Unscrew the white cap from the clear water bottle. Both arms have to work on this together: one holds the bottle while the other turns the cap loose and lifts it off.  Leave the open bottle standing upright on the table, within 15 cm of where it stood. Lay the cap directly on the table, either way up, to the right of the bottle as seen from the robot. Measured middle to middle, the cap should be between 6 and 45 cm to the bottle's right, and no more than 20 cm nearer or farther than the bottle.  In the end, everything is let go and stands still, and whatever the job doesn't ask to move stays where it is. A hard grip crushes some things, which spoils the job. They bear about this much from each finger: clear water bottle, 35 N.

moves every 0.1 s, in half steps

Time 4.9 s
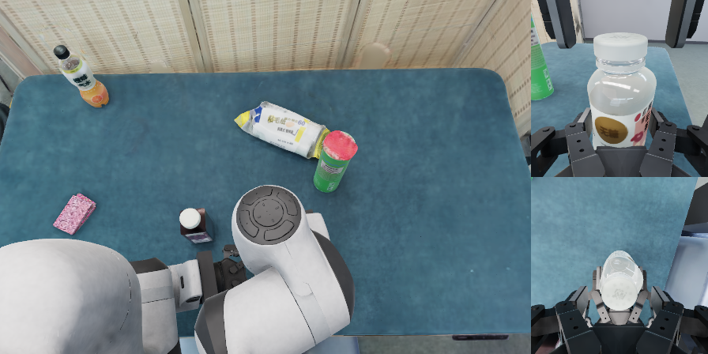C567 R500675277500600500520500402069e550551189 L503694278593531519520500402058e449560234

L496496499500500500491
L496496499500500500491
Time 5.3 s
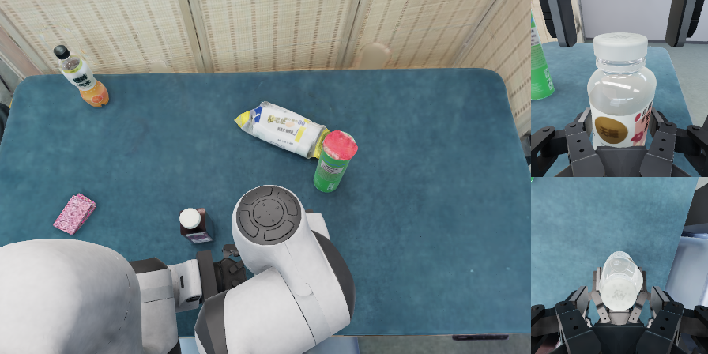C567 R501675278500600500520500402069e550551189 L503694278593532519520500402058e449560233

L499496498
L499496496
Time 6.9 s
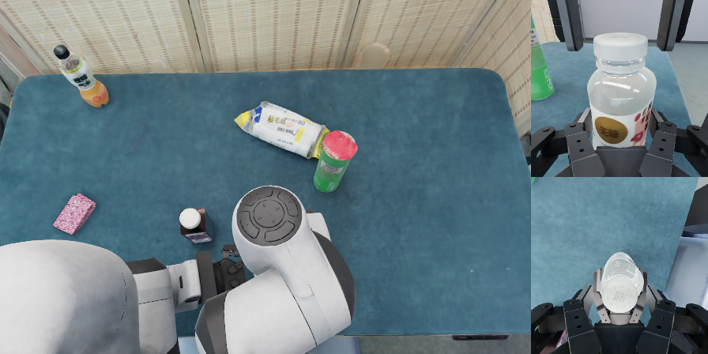C567 R501674278500600501520501402054e551551188 L503694278593532519520500402058e448559233

R500496500498498500460
R500496500498498500460
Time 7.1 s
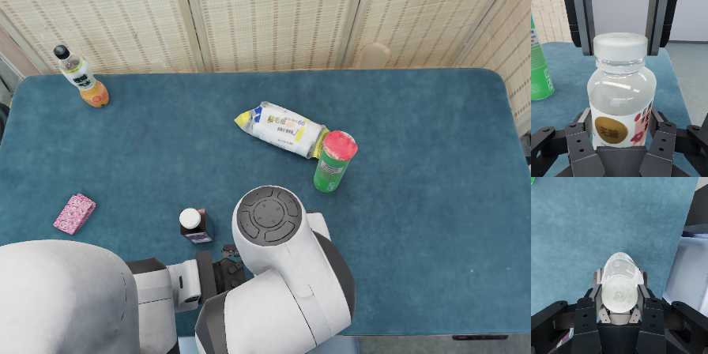C567 R501674278500600501520501402038e551551188 L503694278593532519520500402057e448559233

R500496500498494500461
R500496500498492500463
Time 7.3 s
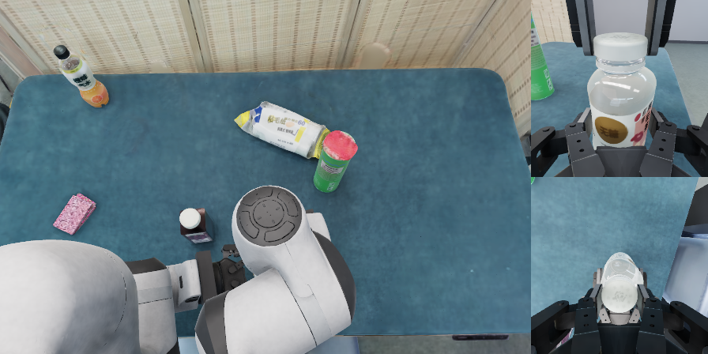C567 R501674278500600501520501402037e551551188 L503694278593532519520500402057e448559233

R500496500498468500463
R500496500498446500463
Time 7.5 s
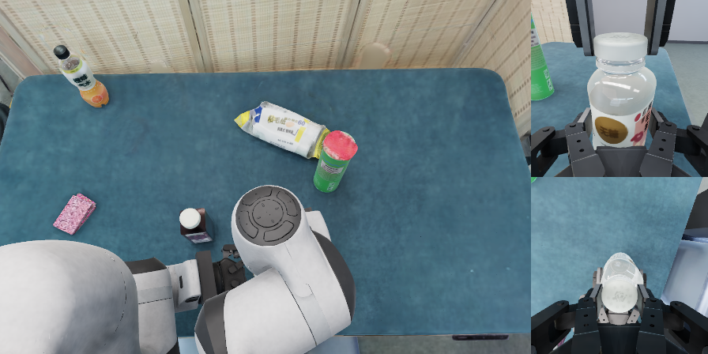C567 R501674278501600501527500404037e551551188 L503694278593532519520500402057e448559233

R500498500498410501490
R498498500498382501490
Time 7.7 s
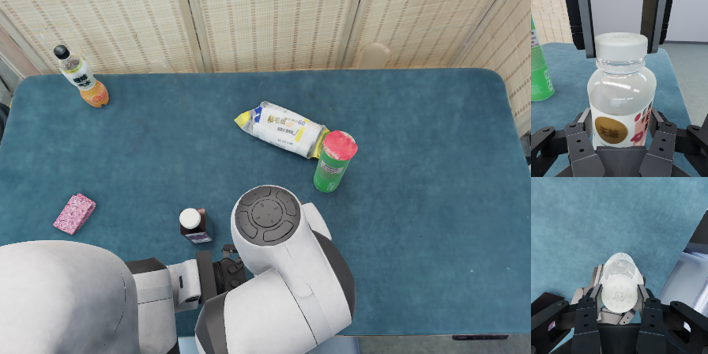C567 R501674278501600501548500412037e551551188 L503693278593531519520500402057e448559233

R498500500498364501490
R499502498498356501490 L498504500
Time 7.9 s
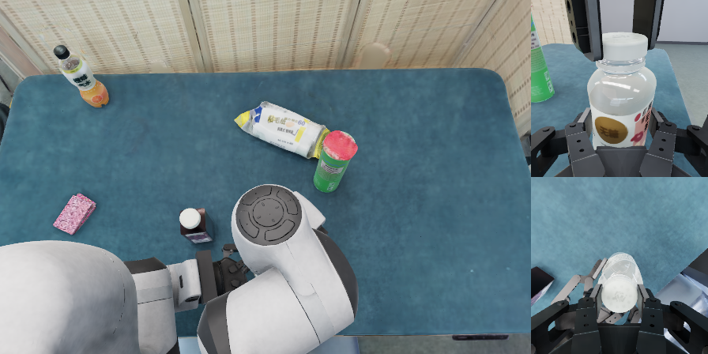C567 R501673278501600501575500434037e553551189 L503693278593531519520500402057e448559233

R499502498498352500490 L498506500
R499502498498348500490 L498506500
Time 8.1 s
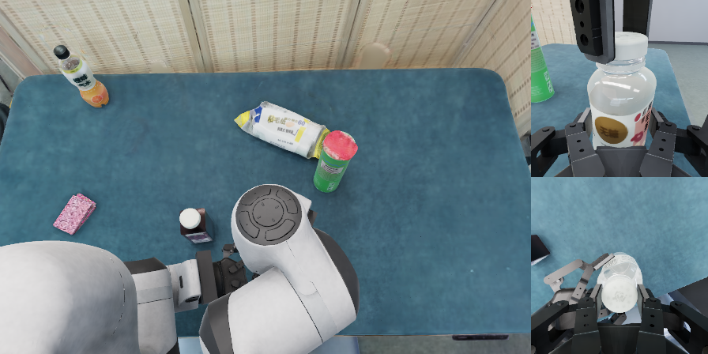C567 R501673278501600501594500467037e554551190 L503693278593531519520500402057e448559233

R499500498498352500490 L498506500
R499498498498356501490 L498506501
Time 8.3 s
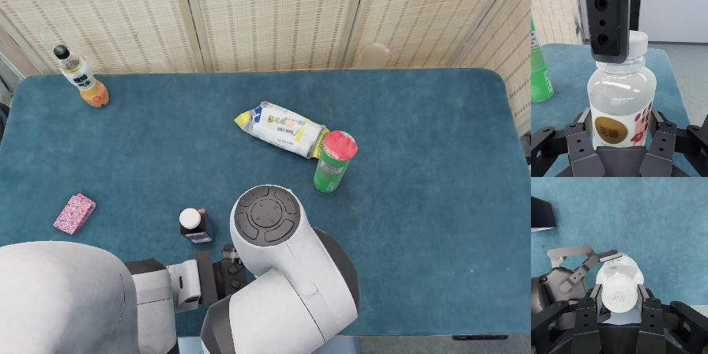C567 R501673277501600501600499504037e556551190 L503693278593531519520499402057e448559233

R500498498498366501490 L498506501
R500496500498374501490 L498504501
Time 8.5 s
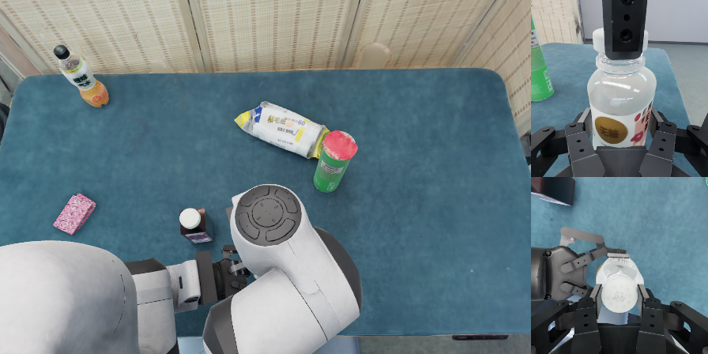C567 R500673277500600501593500537037e557551191 L503694278593531519520499402057e448559233

R502496499498384500490 L500504502
R502496500498392500490
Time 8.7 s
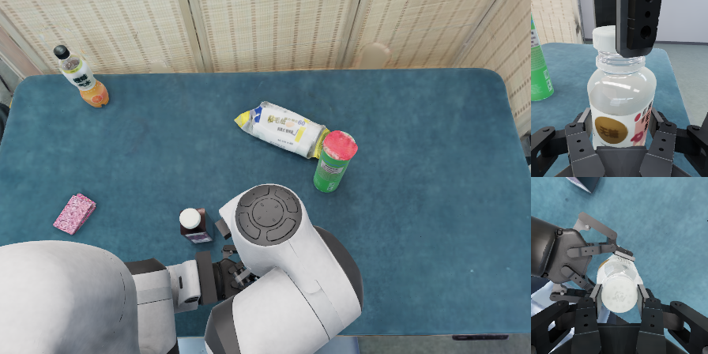C567 R500673277500600501578499563037e558551192 L503694278593531519520499402057e448559233

R502492500498410500490
R502490500498424500490
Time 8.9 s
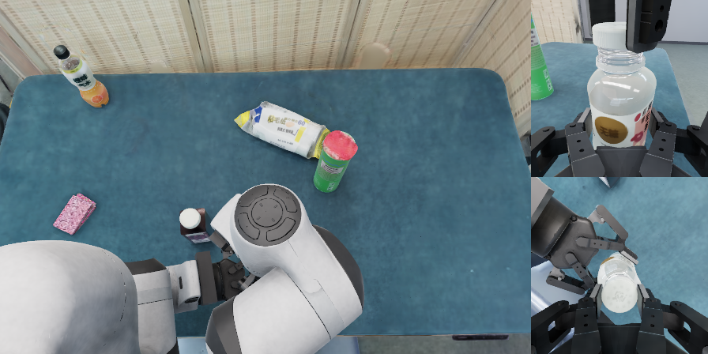C567 R500672277500600501562499579037e559551192 L503694278593531519520499402057e448559233

R504478501498450500490
R502468500498470500490 L501498502
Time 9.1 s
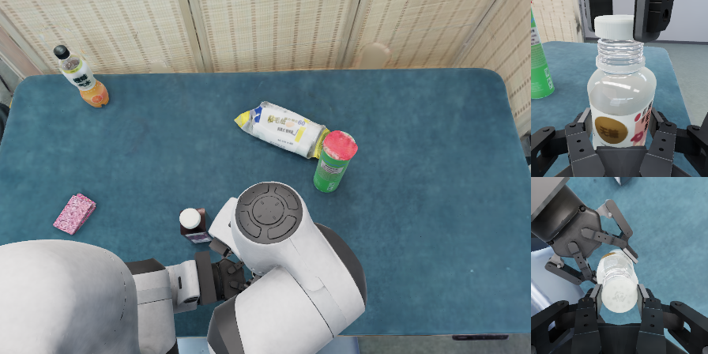C567 R501671277501600501551499586037e560551192 L502694278593532519520499402057e448559233

R498462500498486501490 L503498503
R494462499500492502490 L506498501
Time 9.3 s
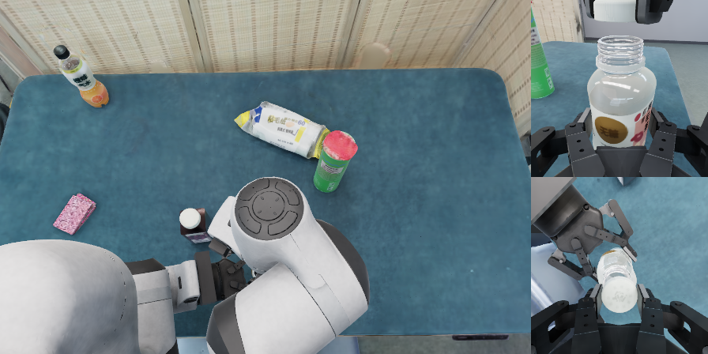C567 R502668277501600500549499587037e561551190 L502694278593532519520499402057e448559233

R494474499 L506498501
R494486499 L504498501
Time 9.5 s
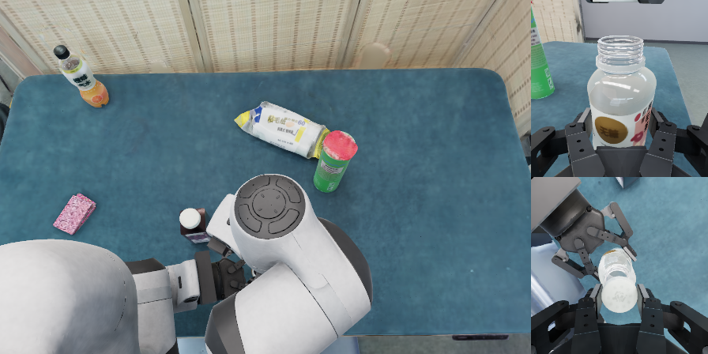C567 R501666278500600501548499588037e562551189 L502694278593532519520499402057e448559233

R494496499 L504498501
R494500499 L504498499
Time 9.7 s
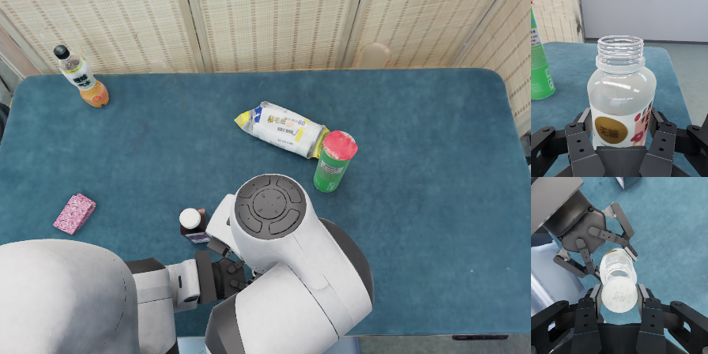C567 R501666277500600501548499588037e563551189 L502694278593531519520499402057e448559233

R496500499
hold
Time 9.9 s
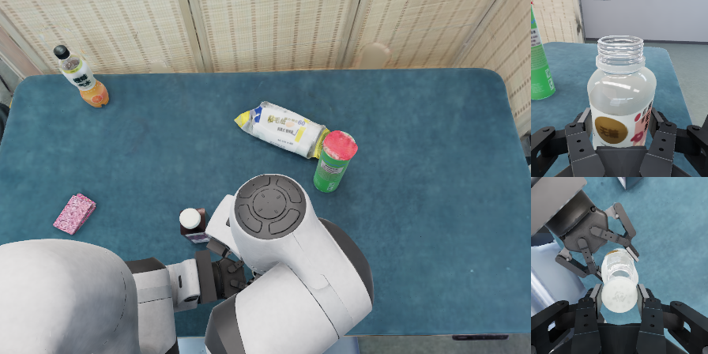C567 R501666277500600501547500588037e563551189 L502694278593531519520499402057e448559233

L503500497
hold
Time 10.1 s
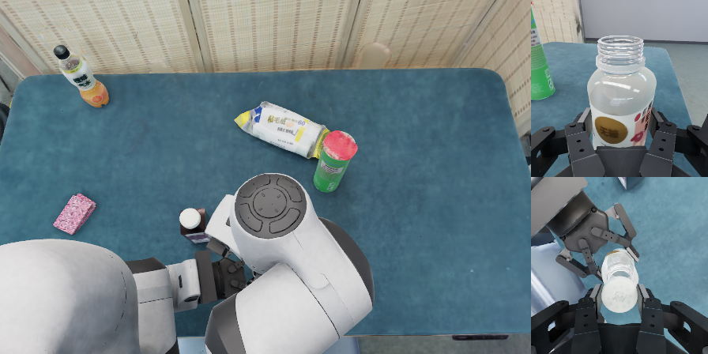C567 R501665277500600500547500588037e563551189 L502694278593531519520499402057e449559233

hold
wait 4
R523500514498504500490
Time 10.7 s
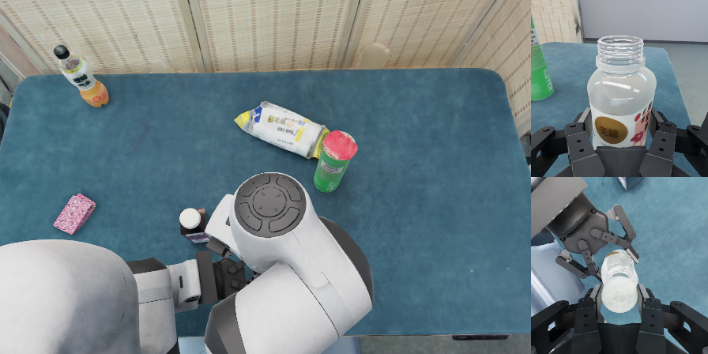C567 R501665277500600500547500588037e563551189 L503694278593531519520499402057e449559233

R548496524500508500490
R588496545500516500490
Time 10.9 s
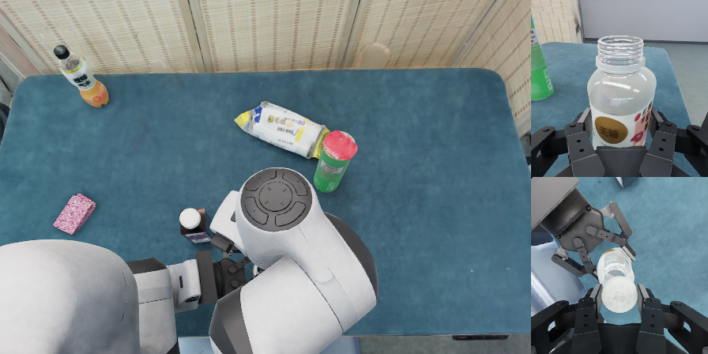C567 R504666279500600500549500587037e564551190 L503694278593531518520499402057e449559233

R621496559500520500490
R638512565500524500490
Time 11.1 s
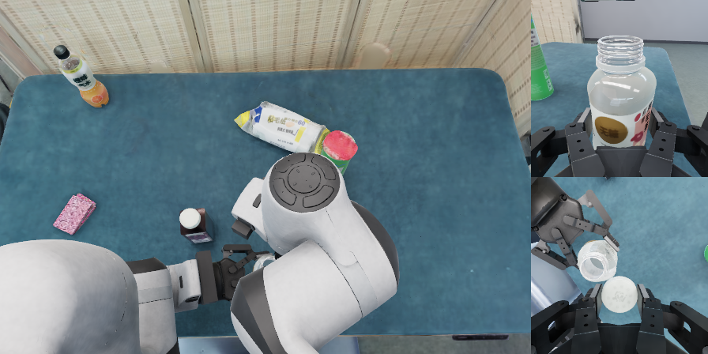C567 R513666284500600499553500585037e564551190 L503694278593531518520500402057e449559233

R643530564502524500490
R619570552502524500490
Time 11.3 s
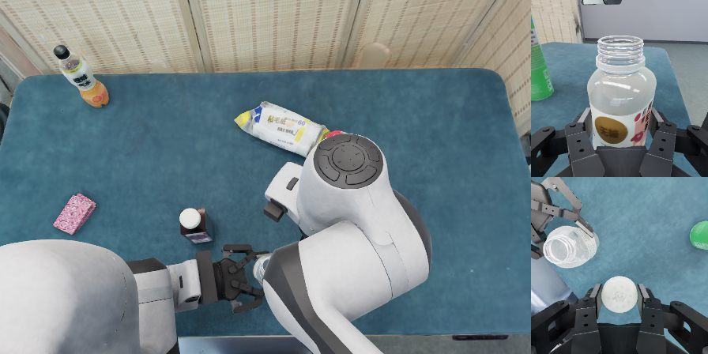C567 R524667289500600499559501581037e564551191 L503694278593531519520500402057e449559233

R594606544502524500490
R563642530502524500490
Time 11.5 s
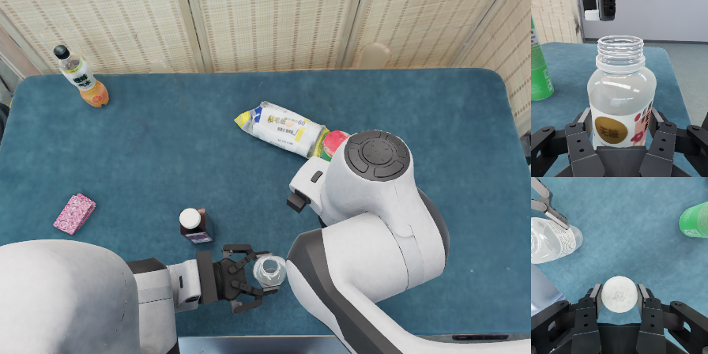C567 R531674292500600499564501577037e563551195 L503694278593531519520500402057e449559233

R540664520502522500490
R522674512502524500490
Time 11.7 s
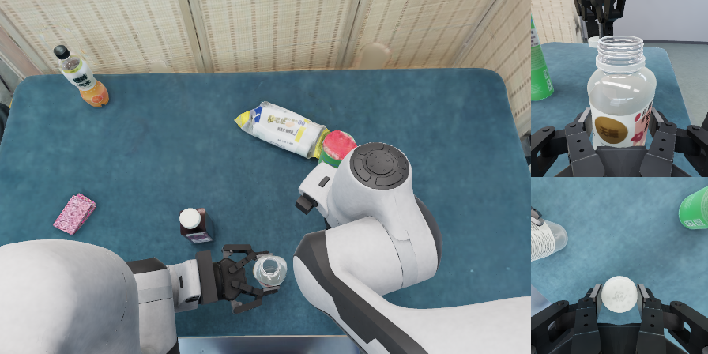C567 R534685293500600499567501574037e559551204 L503694278593531518520500402057e449559233

R511676507502526500490
R505656505502522500490
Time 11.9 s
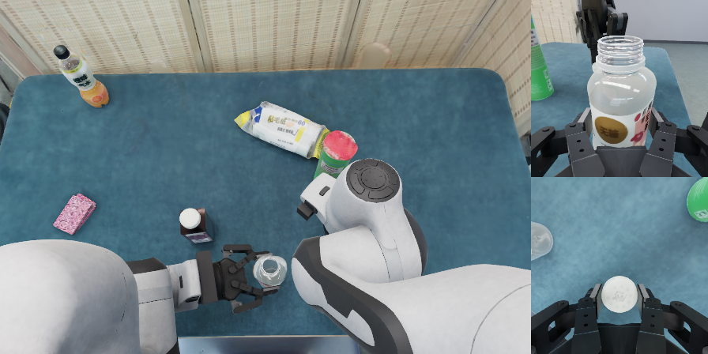C567 R535697293500600499571501571037e554552215 L503694278593531519520500402057e449559233

R500634506502516500490
R496600507504510501490
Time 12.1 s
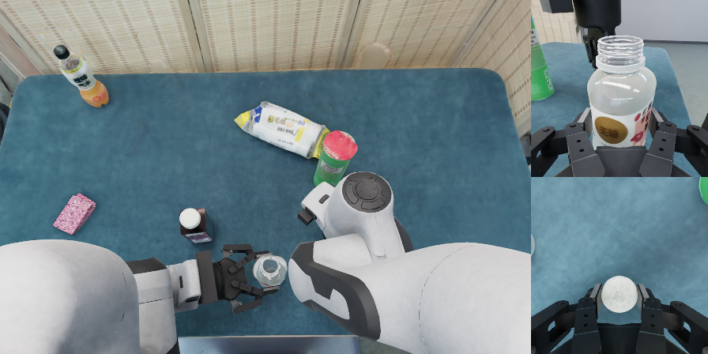C567 R536707292501600498573501568037e549555224 L503694278593531519520500402057e449559233

R493574511504504501490
R493546513506504501490
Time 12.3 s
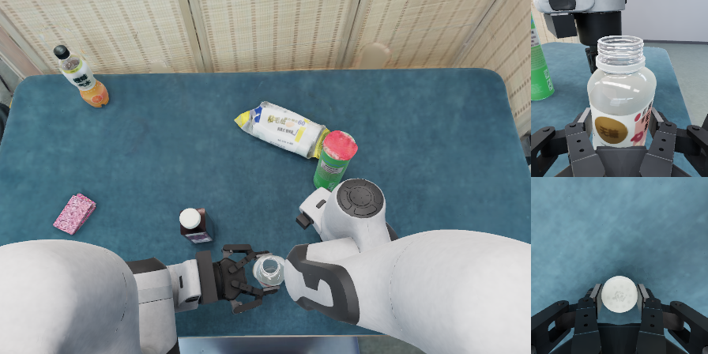C567 R536713292501600497573501568037e546557230 L503694278593531519520500402057e449559233

R495530513505504503490
R497516512505504503490
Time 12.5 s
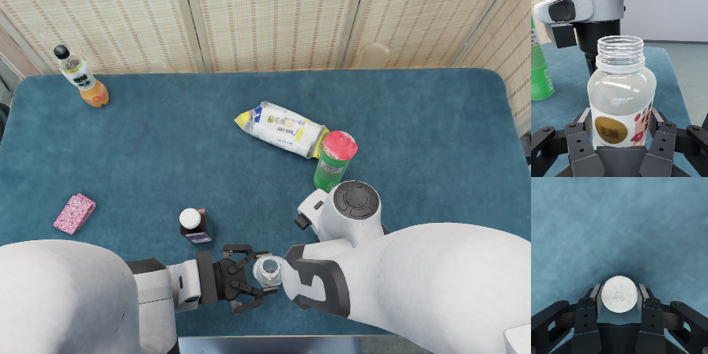C567 R535715293502600497574501568037e544558232 L503694278593531519520500402057e449559233

R500508510505502503490
R500502510505502503490
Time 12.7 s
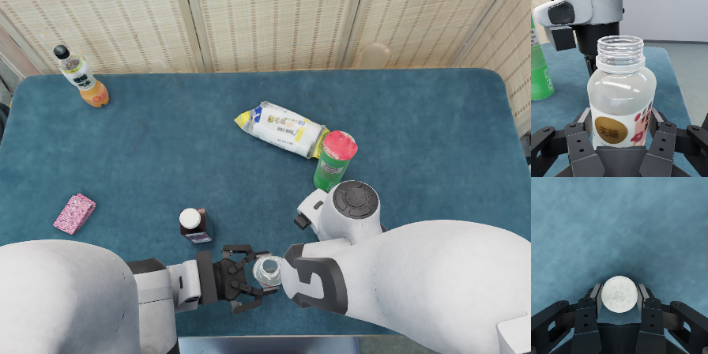C567 R535715293502600497573501568037e544559233 L503694278593531519520500402057e449559233

R500500508505504503490
R499500506505504503490
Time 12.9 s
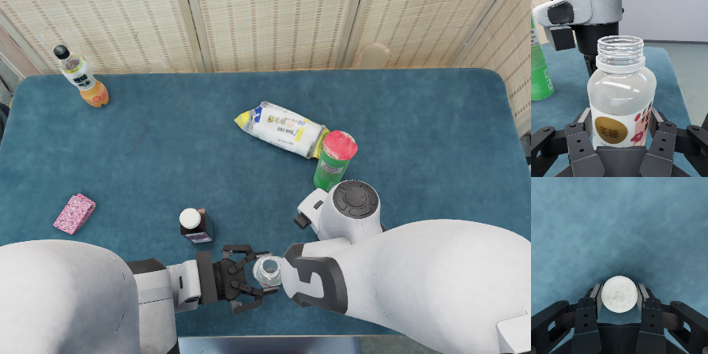C567 R535715293501600498573500568037e544559233 L503694278593531519520500402057e449559233

R499500506505504503490
R499502504505502503490
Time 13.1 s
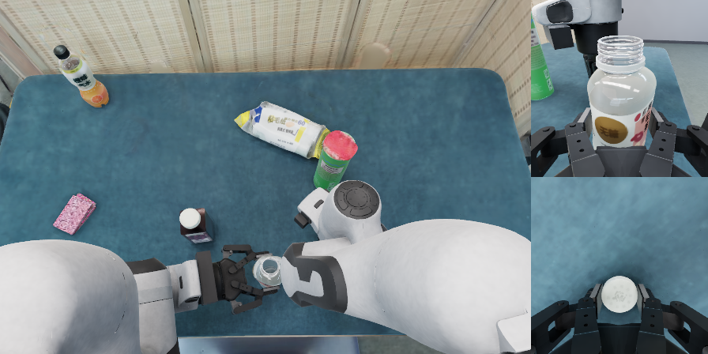C567 R535715294501600499574500567037e544559233 L503694278593531519520500402057e449559233

hold
R503502497
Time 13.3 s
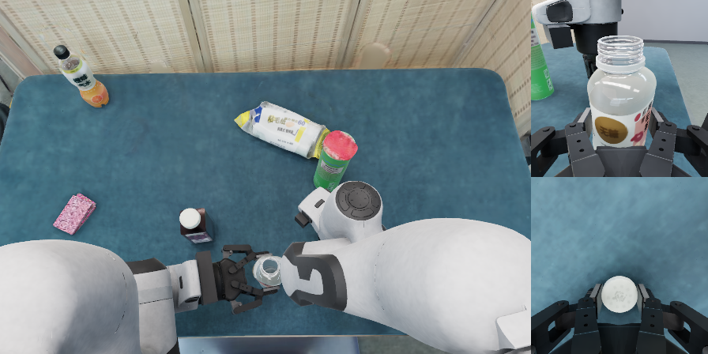C567 R535716295500600500574500567037e544559234 L503694278593531519520500402057e449559233

R501500494
R501498494
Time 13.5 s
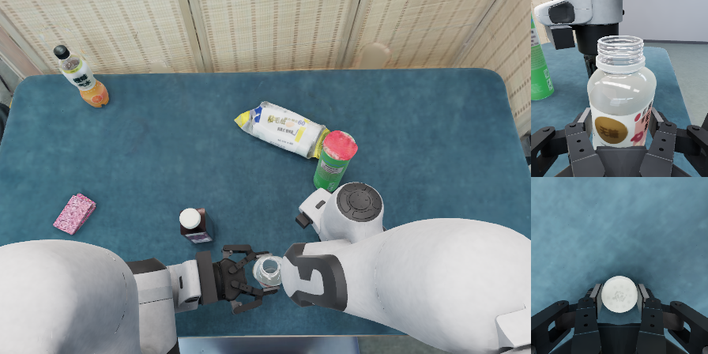C567 R535716294500600500574500567037e544559234 L503694278593531519520500402057e449559233

R499498496
hold
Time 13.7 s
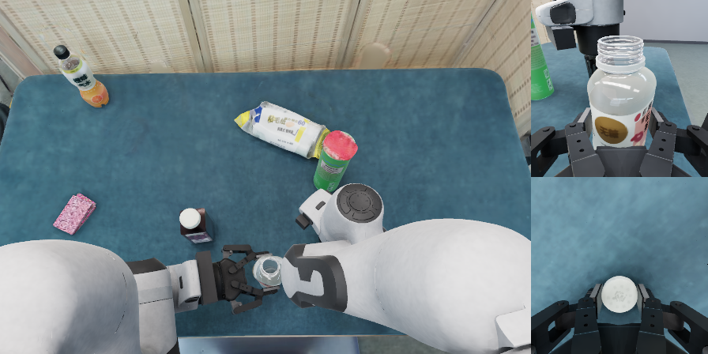C567 R535716294500600500574500567037e544559234 L503694278593531519520500402057e449559233

hold
R500496500
R500496500
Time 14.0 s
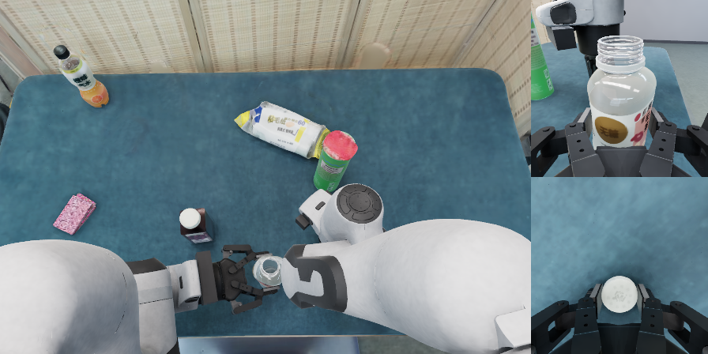C567 R535716294500600500574500567037e544559234 L503694278593531519520500402057e449559233

R500496500500500500525 L500498502500500498527
R500496500500500500525 L500498502500500498527
